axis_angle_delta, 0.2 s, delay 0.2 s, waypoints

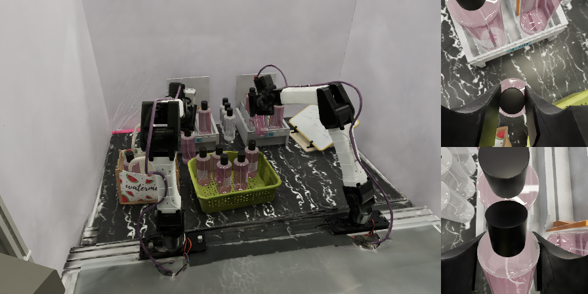R 551 -103 159, 86 -2 -52, -2 -100 1, 50. L 431 219 178, 77 -26 -59, -33 -95 0, 27. Camera -653 264 776, 83 -14 -54, -16 -99 0

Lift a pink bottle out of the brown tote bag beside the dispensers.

right position: 0.0 0.0 0.1; rotation: -0.24 -0.92 -0.30 0.7; gripper: 0.9
left position: 0.7 -0.3 -2.1; rotation: -0.38 -0.92 0.01 2.3; gripper: 0.0
